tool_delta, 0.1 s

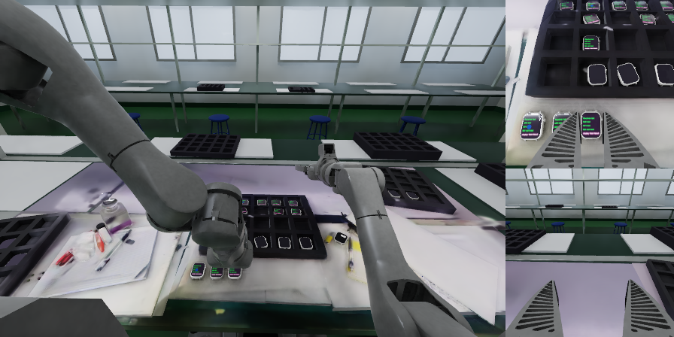R 254 435 755, 1 43 90, 100 -1 0, 119. L -47 528 361, 1 93 38, 100 0 -2, 39. Base. Camera 553, 0 51 86, 100 -1 0

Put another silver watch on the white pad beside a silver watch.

R493498496501496499500 L504501495500500499499 B500500500
